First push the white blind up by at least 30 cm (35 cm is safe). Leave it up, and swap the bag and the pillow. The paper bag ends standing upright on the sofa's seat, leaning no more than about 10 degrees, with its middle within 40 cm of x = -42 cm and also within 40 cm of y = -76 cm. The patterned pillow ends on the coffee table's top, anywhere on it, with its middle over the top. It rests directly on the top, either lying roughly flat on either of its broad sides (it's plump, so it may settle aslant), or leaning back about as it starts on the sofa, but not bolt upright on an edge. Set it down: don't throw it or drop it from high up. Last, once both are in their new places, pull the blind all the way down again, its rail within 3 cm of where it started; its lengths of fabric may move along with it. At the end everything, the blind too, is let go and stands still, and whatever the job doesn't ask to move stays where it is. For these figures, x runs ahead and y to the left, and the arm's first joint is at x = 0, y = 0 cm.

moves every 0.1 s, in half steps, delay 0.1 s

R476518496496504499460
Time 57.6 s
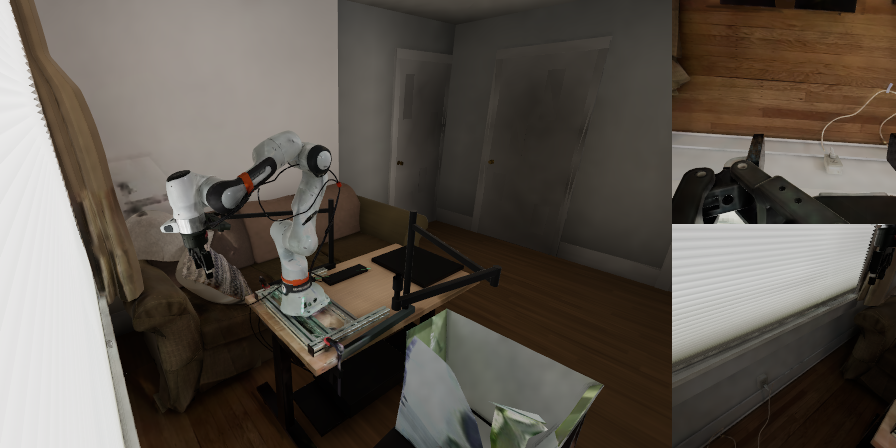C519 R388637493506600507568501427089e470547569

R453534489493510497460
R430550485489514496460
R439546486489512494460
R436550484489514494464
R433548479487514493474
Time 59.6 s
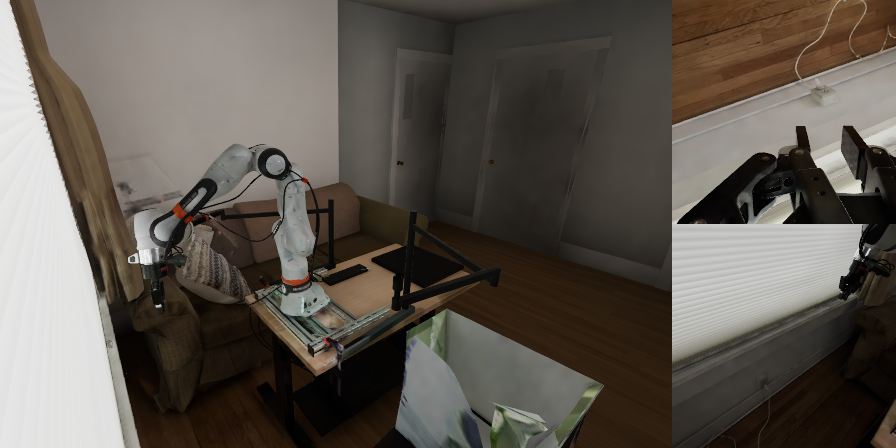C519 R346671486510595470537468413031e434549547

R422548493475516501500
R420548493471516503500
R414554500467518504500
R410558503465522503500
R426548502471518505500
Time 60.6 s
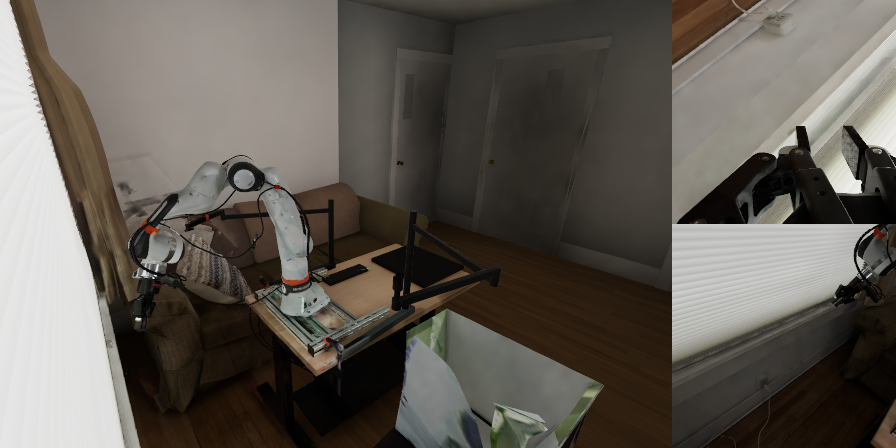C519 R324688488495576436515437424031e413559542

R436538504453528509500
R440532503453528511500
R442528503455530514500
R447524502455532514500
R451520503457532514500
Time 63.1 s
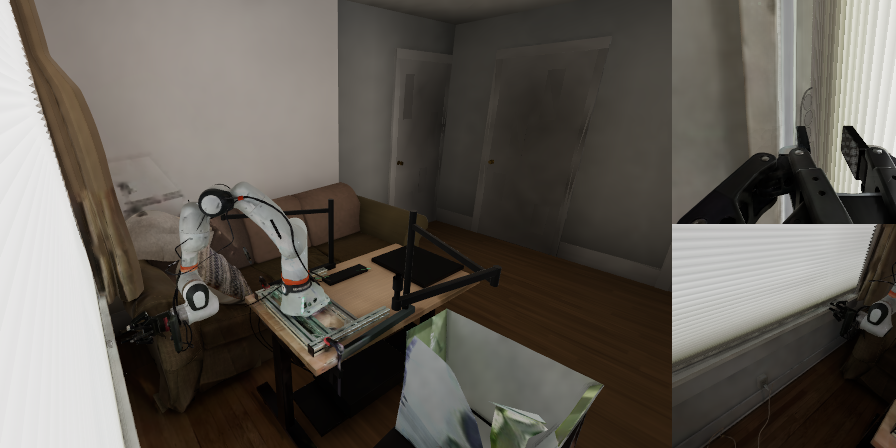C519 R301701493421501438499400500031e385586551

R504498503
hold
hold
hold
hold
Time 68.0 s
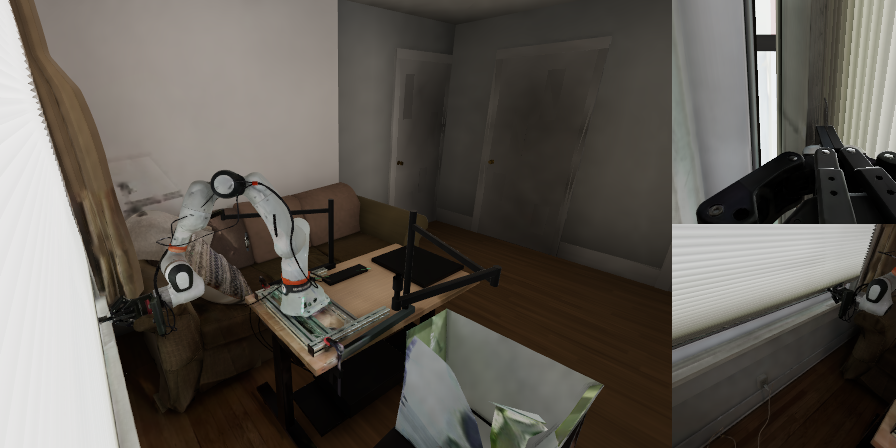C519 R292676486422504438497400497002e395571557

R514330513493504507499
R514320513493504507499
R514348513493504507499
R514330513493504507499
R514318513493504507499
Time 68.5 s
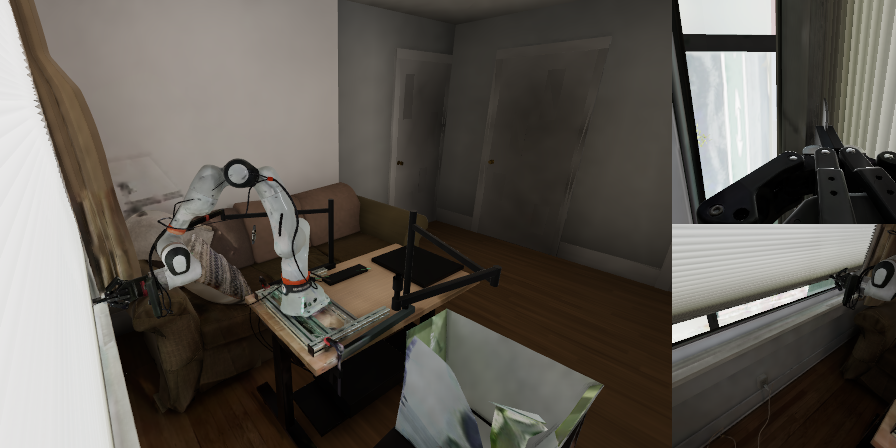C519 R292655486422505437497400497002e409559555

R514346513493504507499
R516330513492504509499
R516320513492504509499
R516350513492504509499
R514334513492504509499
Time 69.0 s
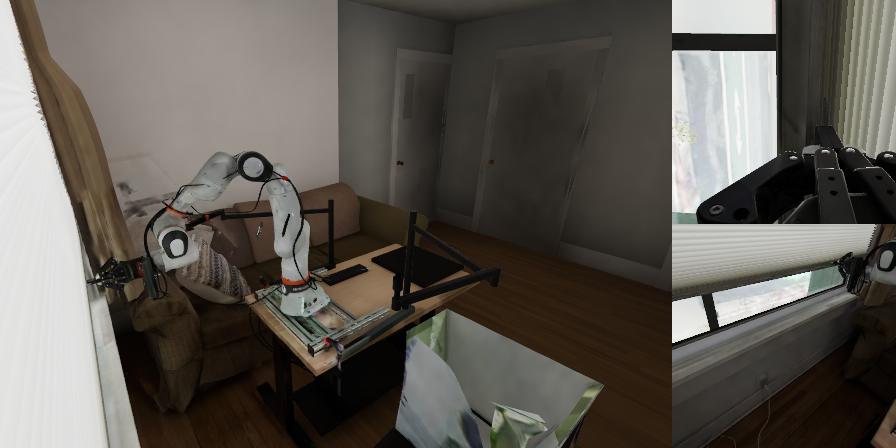C519 R292638486422505438496400496002e421553553

R514320513492502509499
R512348510492502509499
R511376508490502508499
R509410508490502508499
R507434505492500509499
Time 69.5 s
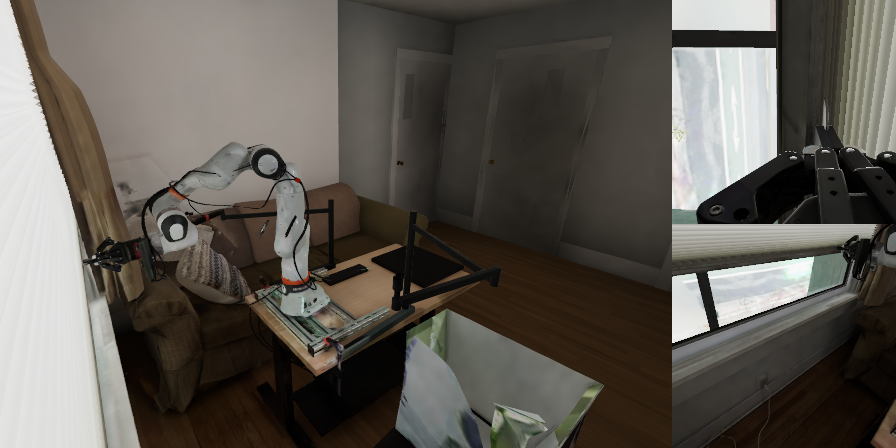C519 R293620487421505439497400497002e433548552

R505446505493500507499
R505446505493500507499
R505448505493500507499
R505456505493500507499
R505470505495500505499
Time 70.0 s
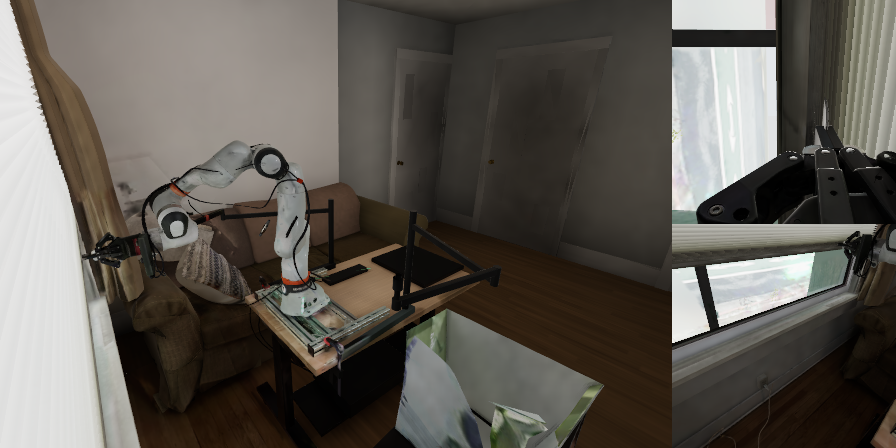C519 R293615487421502439499400498002e436548551

R504488503
R504502503
R502510502
R502510502
R500510500
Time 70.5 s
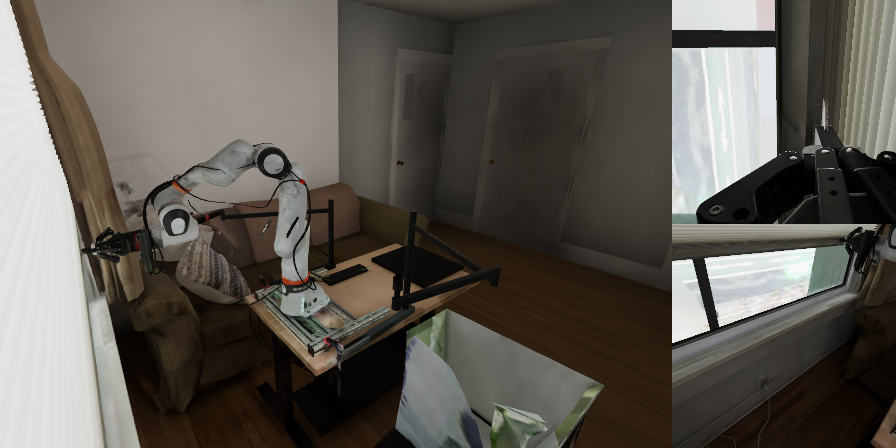C519 R294612488421500439500400500002e438547551

R500510500
R500510500
R500510500
R500510500
R500510500
R500510500
R500510500500500498540
R500510500500500498540
R498508500500500498540
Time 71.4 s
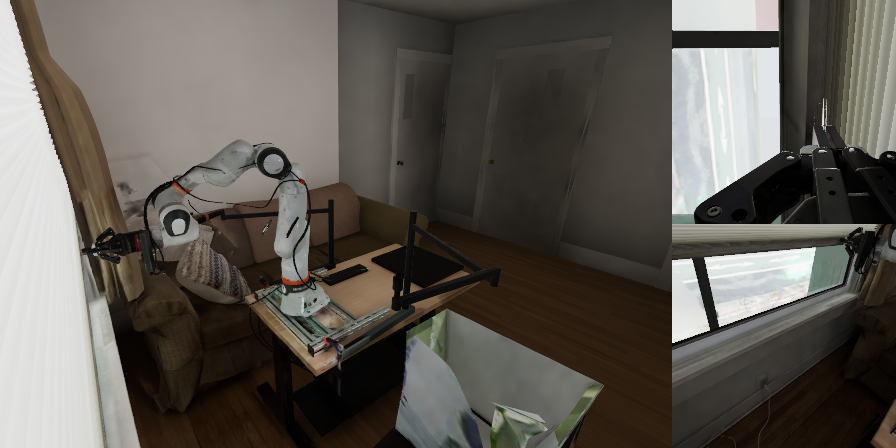C519 R294613488421500439500400500014e438547551

R497496495500500500540
R497496493500500500540
R498496491500500500531
R498498491500500500521
R497500493500500500512
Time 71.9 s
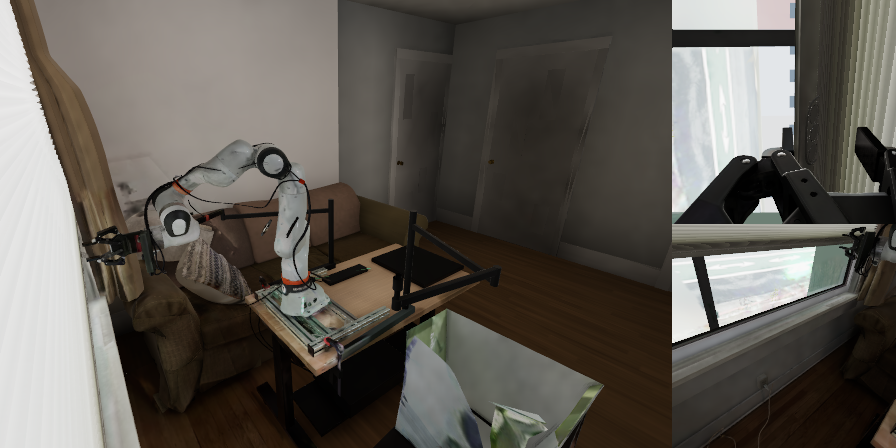C519 R294613488421500439500400500059e437547551

R499502496
R498504498
R498504498
R498504500
R498504500
R498504500
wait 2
R511502508
R523504519
R540504528
R552502536
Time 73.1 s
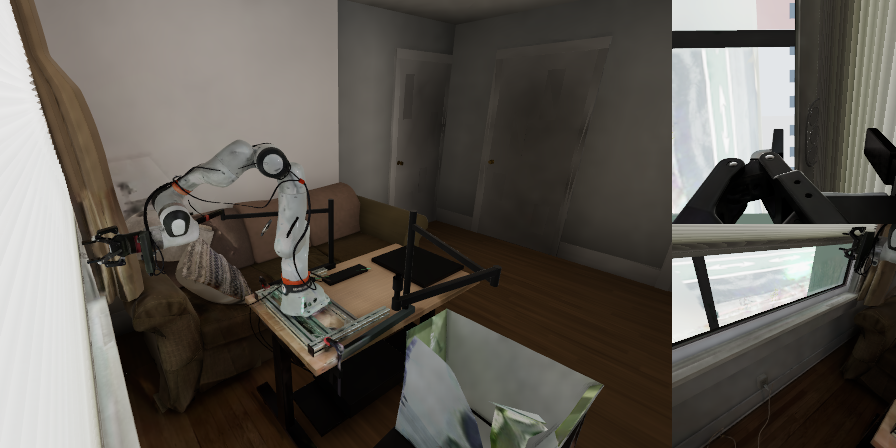C519 R294614488421500439499400500063e438547551

R552496538
R554486537
R553480532
R552478528
R548478525495496503500
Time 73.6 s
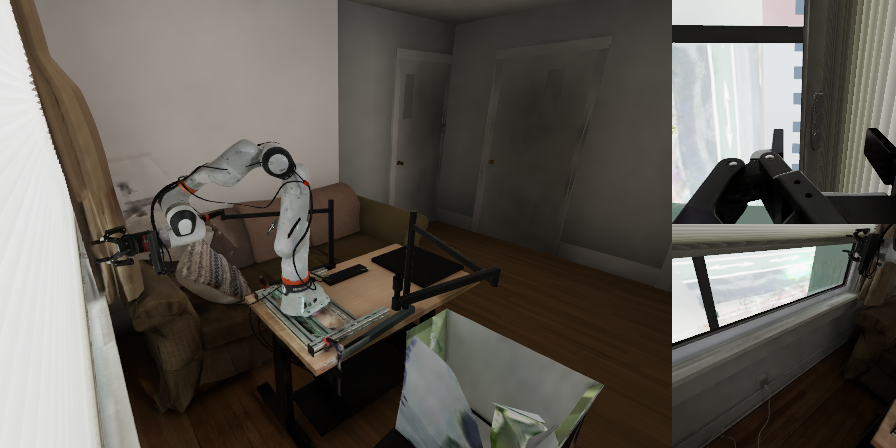C519 R299615492420502440499400498063e443546551

R547480523495496503500
R545482523496496501500
R543484522496494501500
R543482520496494501500
R537484517496494501500
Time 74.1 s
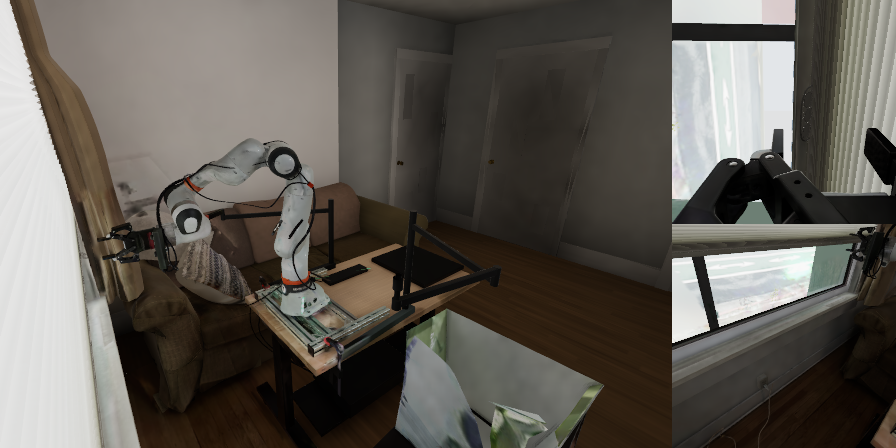C519 R303613495419502441499400498063e448546550

R532488512496494501500
R529490510496494501500
R525492509496494501500
R523492508494494501500
R523492508494494501500
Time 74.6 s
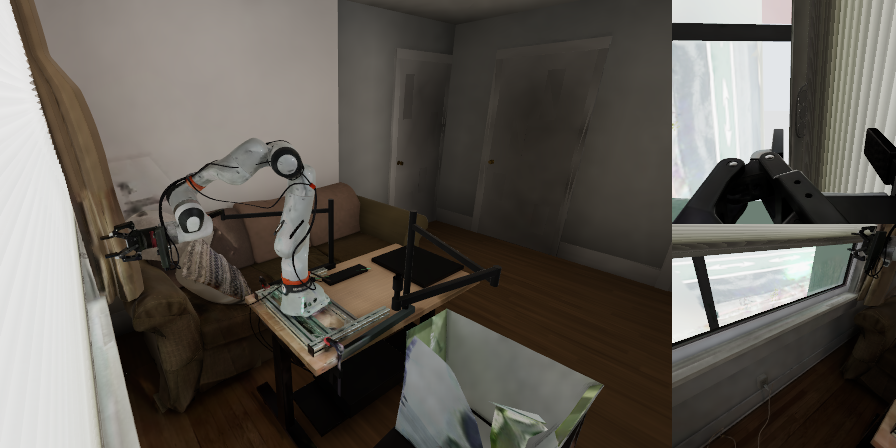C519 R304612495420502440499400498063e451546550

R521494508
R515494507
R509496504
R504498501
hold
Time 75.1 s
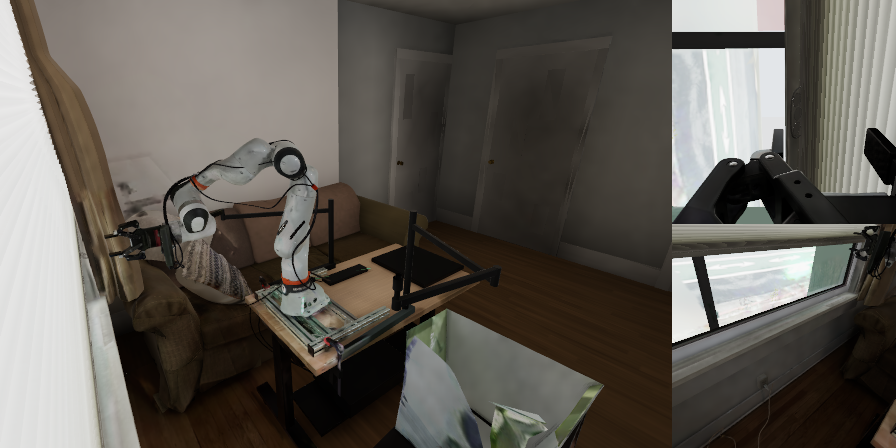C519 R307611496421500439500400500063e453546550

R496502499
R494502499
R494502499
R494502499
R494502499
R496502497
R496502497
R496502497
R498502491e494500501
R506504477504494501500e496500501
R519506453508488501500e498500502
R535508421511480504500e500500502
R555512392515472505500e502500502
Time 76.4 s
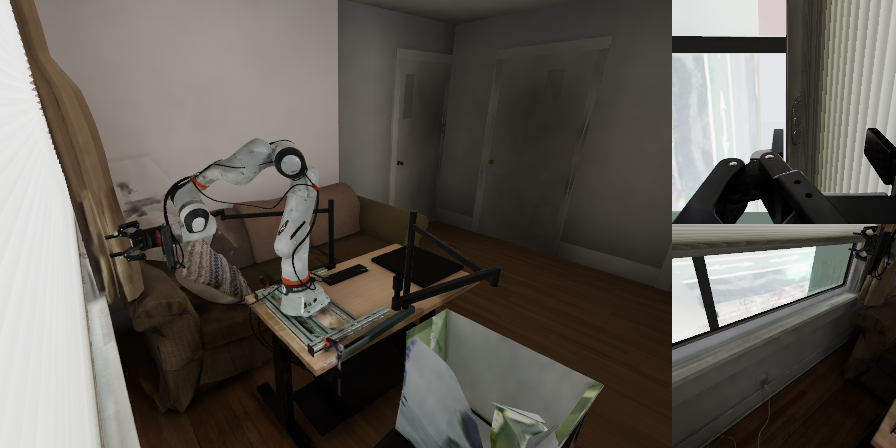C519 R309611493423501436500400499063e454546550

R574514369521464508500e502500502
R593518353524456511500e503500505
R614522340528450515500e503500507
R636524332529444518500e503500507
R659528327532438522500e502500509
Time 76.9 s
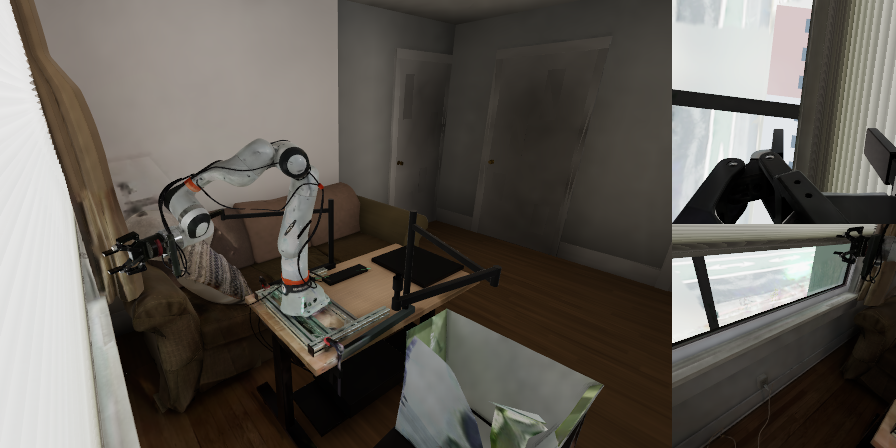C519 R329615464447508416508401485063e455546550

R683534327532434526500e502500509
R707538332533428531500e502500511
R729542342532424535500e502500511
R751546358531418539500e502500511
R767548378529414542500e502500511
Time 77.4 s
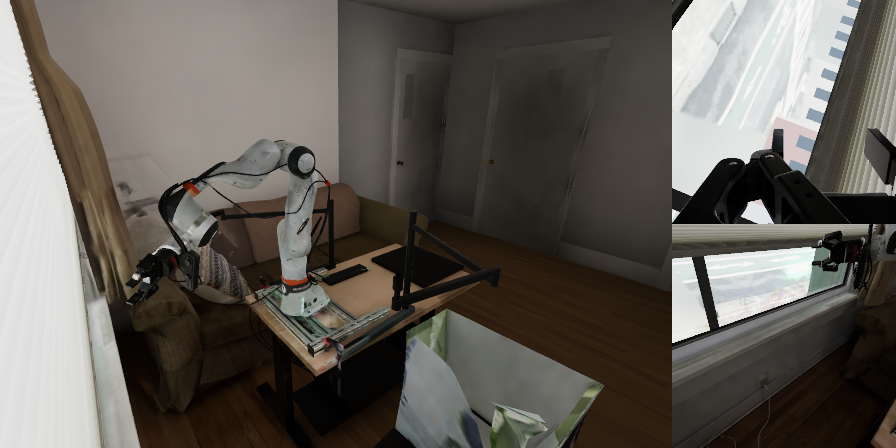C519 R366621433486520403531408476063e457545551

R781550401526412546500e500500512
R695536439516438536500e498500510
R701538459513436537500e499500508
R720546477512428543500e499500508
R767554490511412549500e498500510
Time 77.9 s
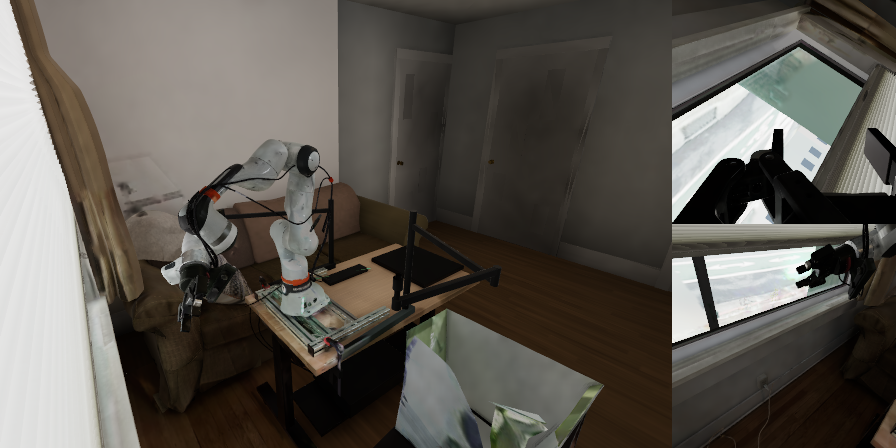C519 R414629416529536411560421487063e458545553

R700540497507434538500e499500508
R705540514503430539500e499500508
R709546536500420545500e497500507
R741554560499406551500e496500509
R759554582494396552500e496500509
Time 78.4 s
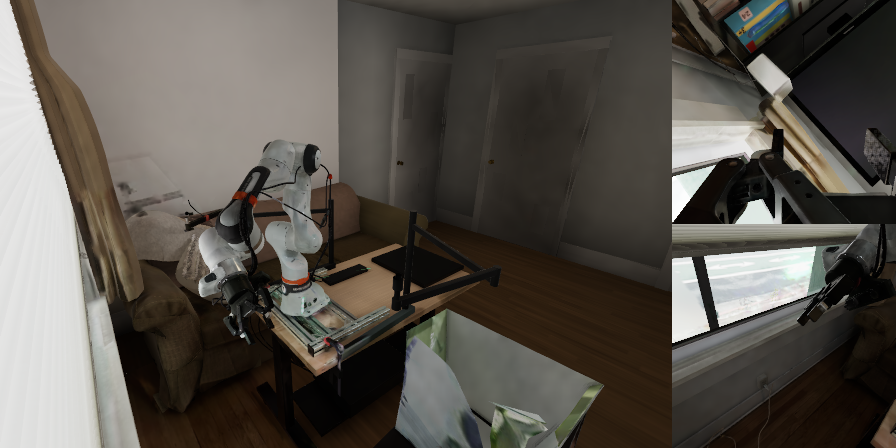C519 R464640419560555442577441524063e458545554

R752552601490394551500e496500509
R730550617484392550500e494500509
R706548627481394547500e495500507
R683546632477394545500e493500505
R661544636476396540500e493500503
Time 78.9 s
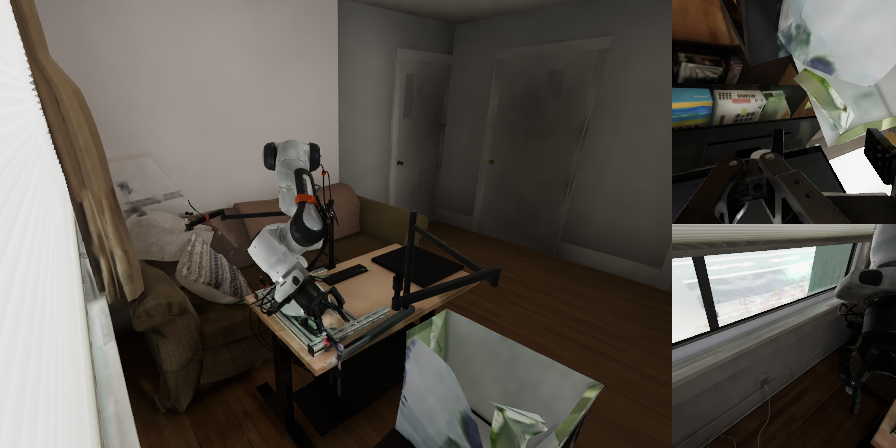C519 R507649440566573483560462570063e458545555

R641540635473398538500e494500501
R623536633471400533500e494500501
R608532628470402529500e496500501
R595528622471406525500e496500499
R582524613472412521500e496500499
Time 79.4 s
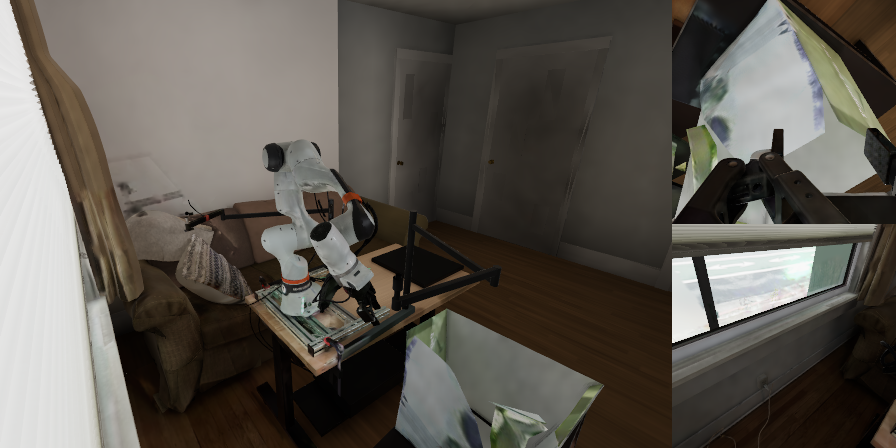C519 R536658470544589513504483599063e458545555

R572520605472416517500e496500497
R563516595473422515500e496500497
R555512586475426512500e496500497
R549508574476434510500e496500497
R541506563478440506500e496500497
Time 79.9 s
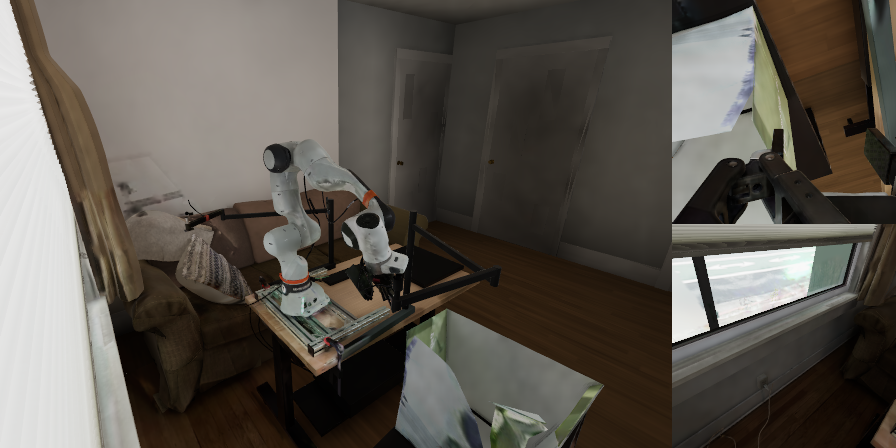C519 R547662489525595518462493592063e458545555

R535504553483448505500e496500497
R529502540485456501500e496500497
R525500529488466500500e496500497
R519498518491476496500e496500499
R515496507495484495500e496500499
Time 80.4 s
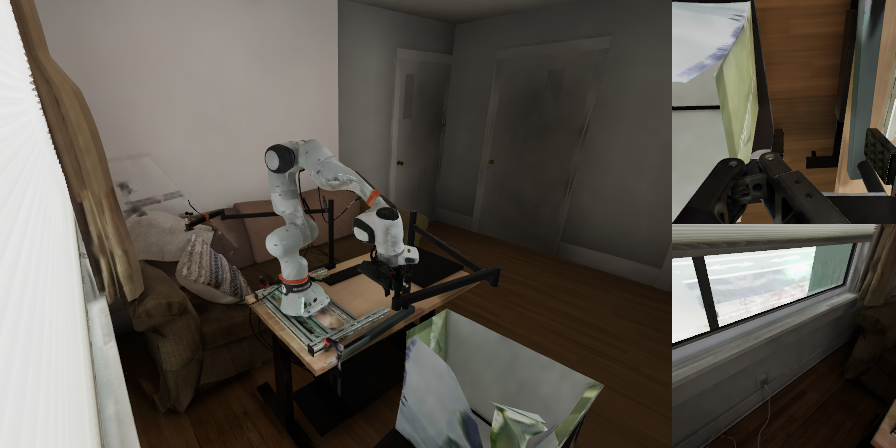C519 R552664500514598515438497579063e458545555

R513494498495490493500
R511494496495492493500
R511494496497492493500
R511494496497492493500
R511494496497496495500
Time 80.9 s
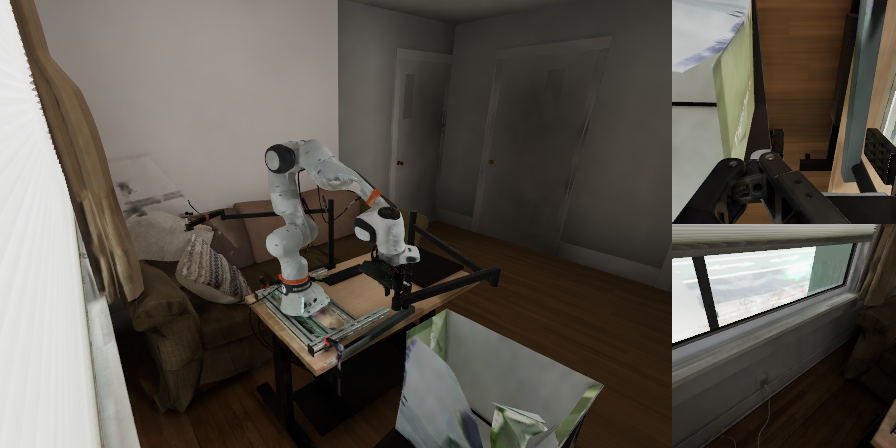C519 R552664500514598515436498577063e458545555

R511494498
R506496499
R504496501
hold
hold
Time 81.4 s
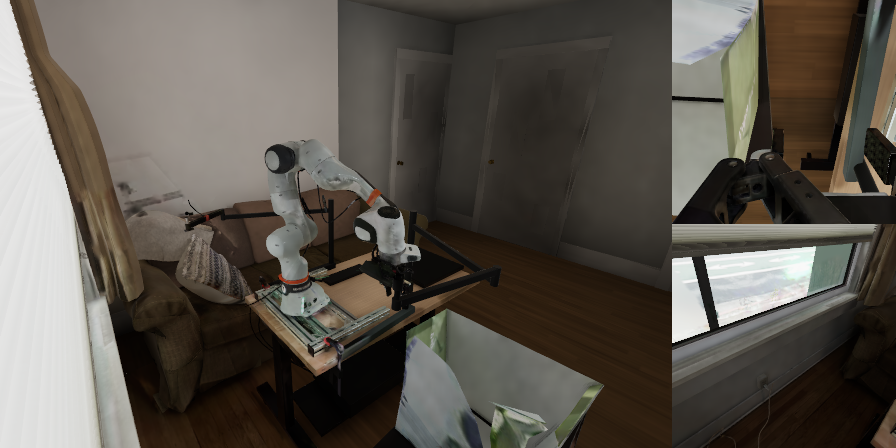C519 R553663500515598514435500576063e459545554

hold
R524512490503502494500
R549526479508504489500
R560536475510504488500
R573548467512504488500
R583556461514504488500
R580552462514504488500
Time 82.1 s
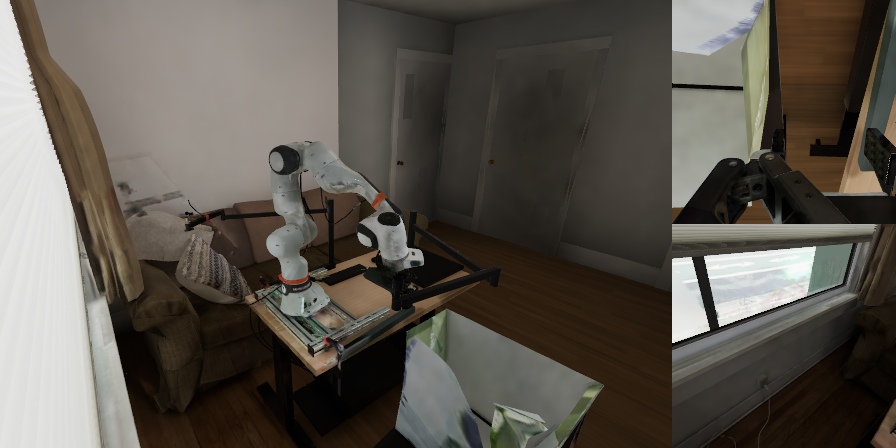C519 R561667497524596517437502577063e465546550

R584556463512504488500
R588560464512506488500
R579554468512504490500
R569560480510502492500
R557562490507502495500
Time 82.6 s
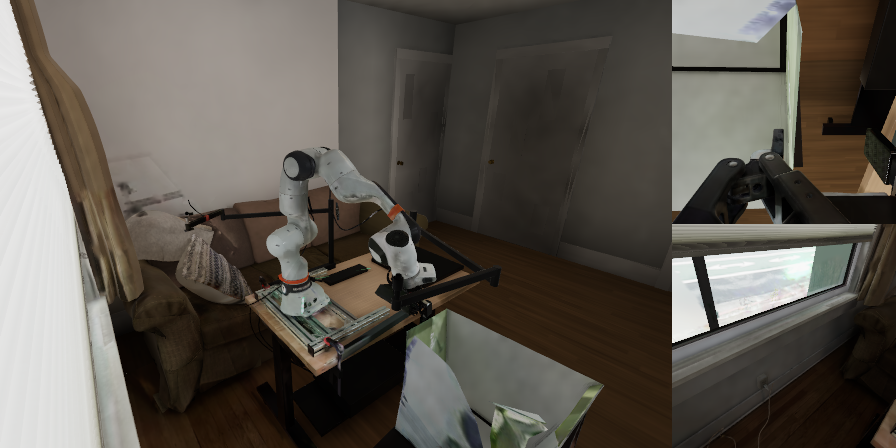C519 R573676491531592523439501579063e478550542

R549560499505502497500
R538546503
R535538509
R531532508
R527530509
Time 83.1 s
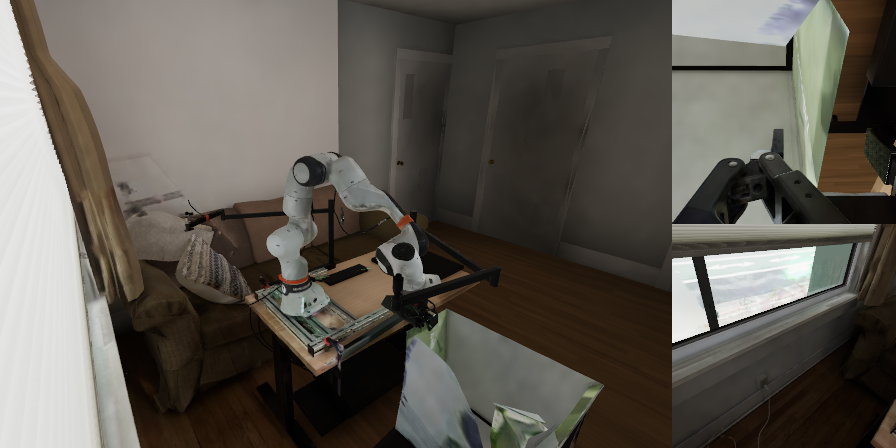C519 R577683491531592523439500580063e485554538

R525530509
R523530508
R523528508
R523528508
R523526508
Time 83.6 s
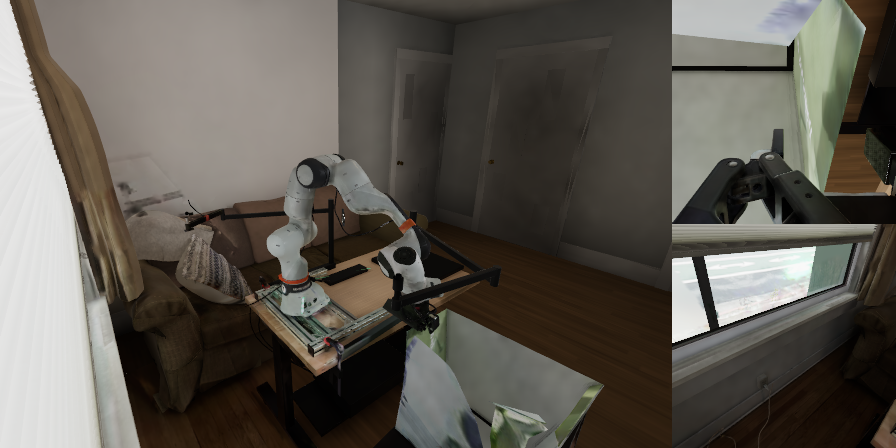C519 R578687492531592523439500580063e488555537

R521520508
R519516506
R517512505
R515510505
R515510505
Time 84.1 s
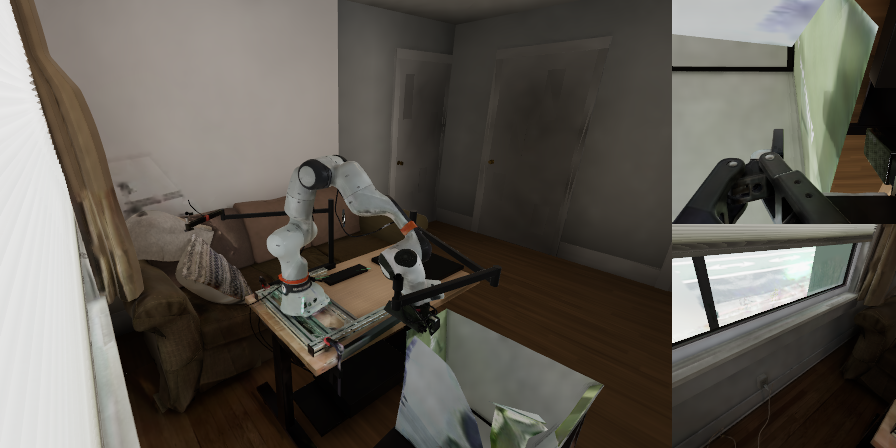C519 R579689492531592523439500579063e489556537

R515510505
R513508505
R508506501
R504504499
hold
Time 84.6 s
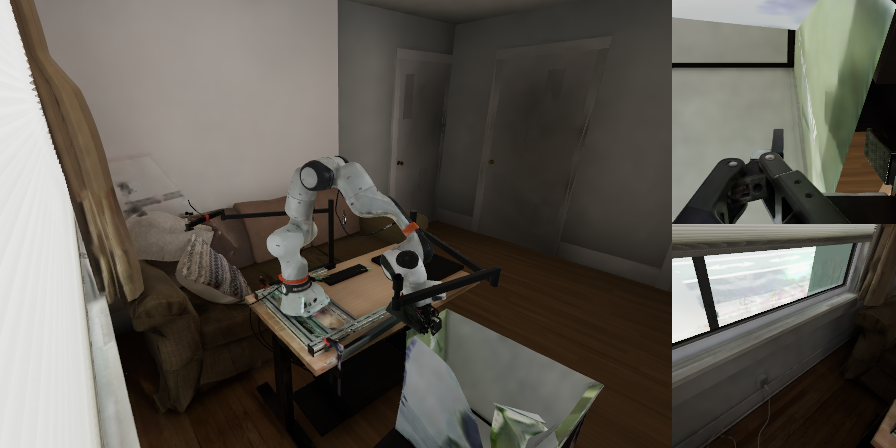C519 R581690493532592524440500580063e490557536

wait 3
R497498504
R497498504
R498498502
hold
hold
R498498502500500500460
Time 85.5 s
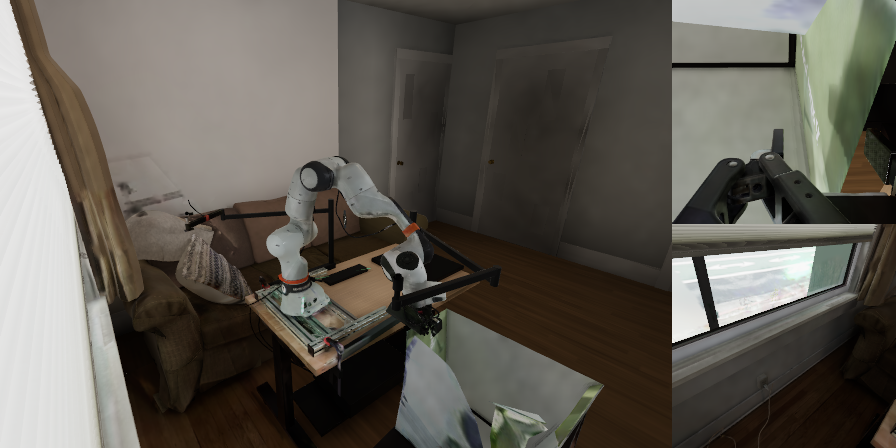C519 R581690493532592524440500580063e490557536

R498498502500500500460
R498498502500500500460
R498498502500500500460
R498498502500500500461
R498498502500500500470
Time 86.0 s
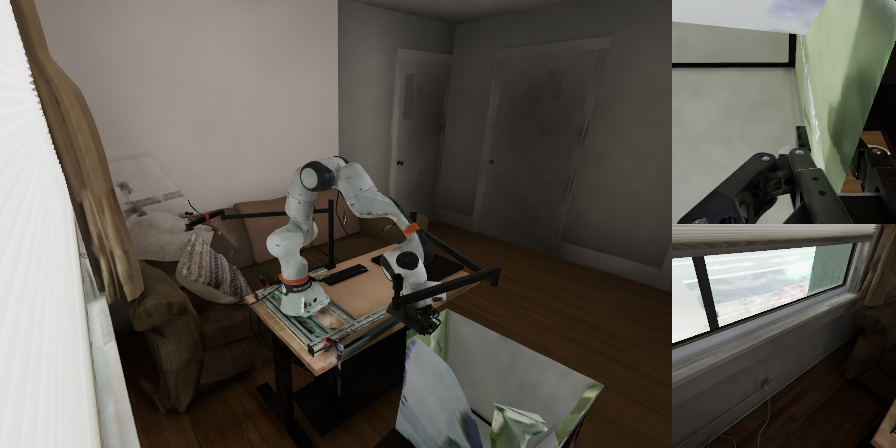C519 R581690493532592524440500580026e490557536

R498498502500500500480
R498498502500500500490
R498498502500500500494
R498498502500500500494
R498498502500500500494
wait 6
